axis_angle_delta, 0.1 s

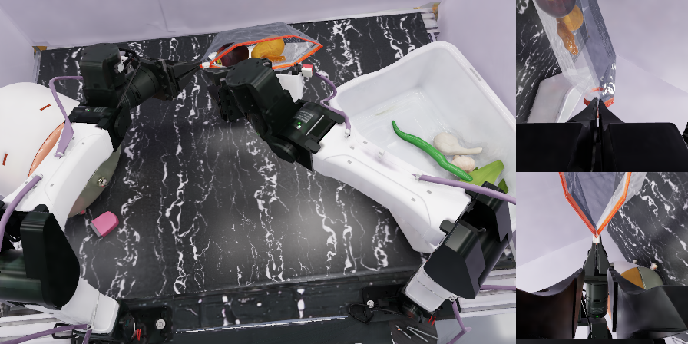R 416 59 264, 83 31 -47, -47 -6 -88, 29. L 483 110 226, 70 -61 -36, 48 4 87, 2. Camera 17 10 825, 35 -2 -94, -9 -100 -1

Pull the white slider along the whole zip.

right position: 0.0 0.0 0.2; rotation: -0.13 -0.89 0.44 0.4; gripper: 3.0
left position: 0.0 -0.1 0.2; rotation: -0.62 0.08 -0.78 0.3; gripper: 0.0
